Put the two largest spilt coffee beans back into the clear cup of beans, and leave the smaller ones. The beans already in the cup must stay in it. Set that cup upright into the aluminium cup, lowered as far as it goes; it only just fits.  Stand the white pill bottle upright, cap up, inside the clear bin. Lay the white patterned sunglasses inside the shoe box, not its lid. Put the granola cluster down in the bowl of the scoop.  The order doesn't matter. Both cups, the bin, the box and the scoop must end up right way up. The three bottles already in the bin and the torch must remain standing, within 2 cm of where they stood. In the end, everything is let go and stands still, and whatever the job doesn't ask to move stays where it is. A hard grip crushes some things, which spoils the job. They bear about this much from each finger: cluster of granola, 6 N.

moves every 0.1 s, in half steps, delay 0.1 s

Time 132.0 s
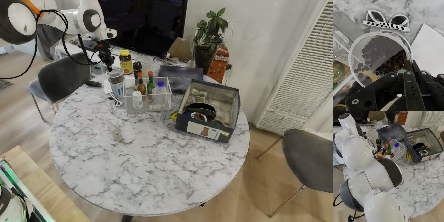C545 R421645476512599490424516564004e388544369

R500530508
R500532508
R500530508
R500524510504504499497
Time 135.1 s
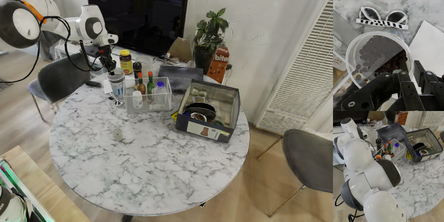C545 R421651477513599492426515565016e388548371

R496494493
R496500493
R495502495
R497502495
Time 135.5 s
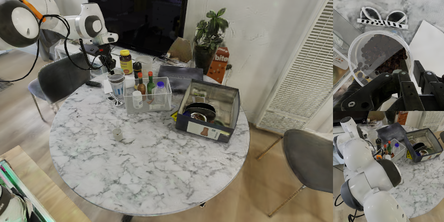C545 R421650477512599492426515566016e388547370

hold
hold
hold
hold
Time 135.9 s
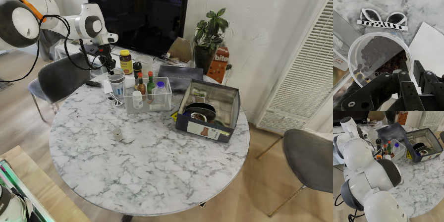C545 R421650477512599491426515565016e388547370

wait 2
R498482501
R495464503502498500500
R495444486506490501500
R495432470510482502500
R496432441514474503500
R497438419516468504500
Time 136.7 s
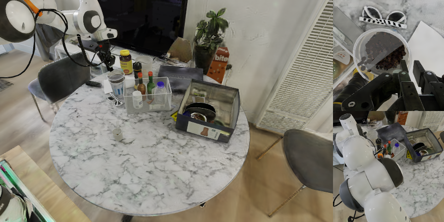C545 R421643477511599495422512561016e388541367

R495452410514470503500
R494466398516468502500
R496474390518464500500
R497484403516470500500
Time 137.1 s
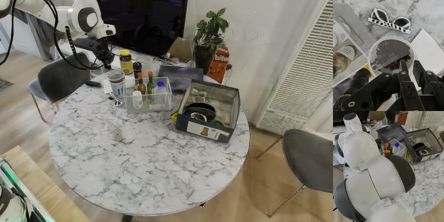C545 R421635467508600503413505549016e388524358

R498498399519468498500
R500510399521464499500
R501512420517470498500
R502532431519470498500
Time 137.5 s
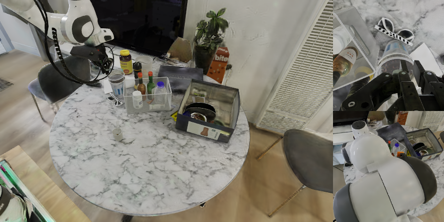C545 R421636454506599512406502534016e389514347

R503548447523468497500
R503544464519476498500
R506558477519474496500
R505566495522470495500
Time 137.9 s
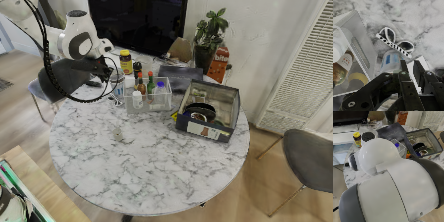C545 R421643446504598521402499520016e392511343

R507562506520474495500
R511574515520474493500
R514576526520476493500
R513574532518478492500
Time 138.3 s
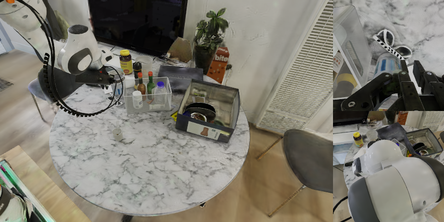C545 R420651445502596529400500505016e396513345

R513564530516482494500
R513554532514486495500
R512544536514488495500
R514536536513490497500
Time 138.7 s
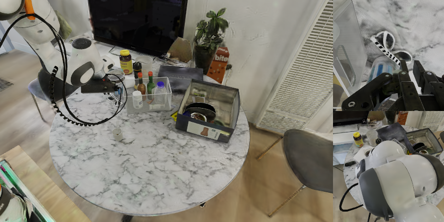C545 R420660446500594534400502495016e402519349

R514532536511492497500
R515530532509494496500
R515528532510494494500
R513526532510494494500
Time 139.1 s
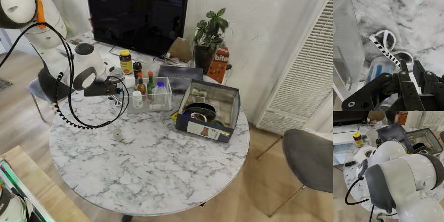C545 R420664447499593537400503491016e406522351

R511526530509494496500
R512522528509496496500
R515518524507496498500
R515514522507498498500
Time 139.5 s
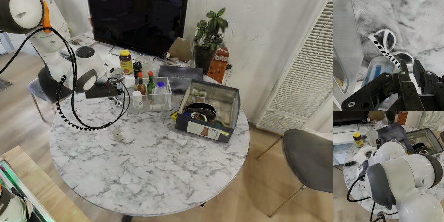C545 R420666449499592539401504489016e407525353

R513510522507498498500
R513508522507500498500
R511508521507500498500
R510508517
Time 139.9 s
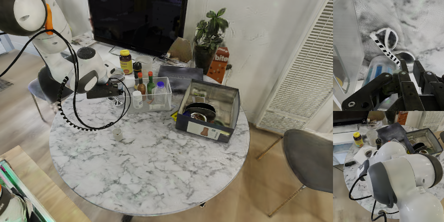C545 R421667450499592540401504488016e408526353

R505508512
R502504507
R501500502
hold
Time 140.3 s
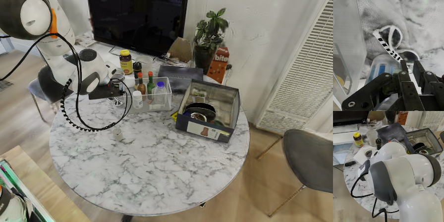C545 R422668452500591542401505488016e409528354

R499496498
R499496498
R499498498
R499498496
R499498496
R499498496
R499498496
R499498496
R500506500498500500540
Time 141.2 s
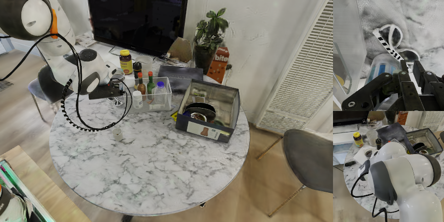C545 R422668452500591542401505488016e410528354

R499514504498500500540
R500526508498500500540
R501538515498500500540
R501548521499500498540
